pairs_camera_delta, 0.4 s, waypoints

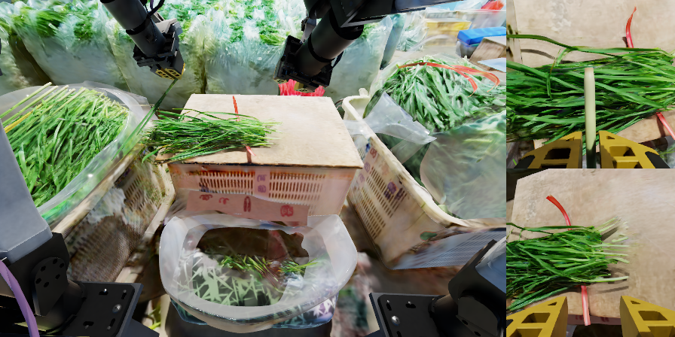R 82 -197 469, -25 5 97, 93 27 23, 31. L -196 -240 528, 23 34 91, 97 -2 -24, 7. Camera 404, 0 -72 -69

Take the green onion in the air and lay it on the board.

R: position x=-68 y=-26 z=-8 rotation rx=+5.8 ry=-3.5 rz=+5.4 grip=-1 | L: position x=+63 y=-14 z=-1 rotation rx=-0.6 ry=+0.3 rz=-6.2 grip=-3
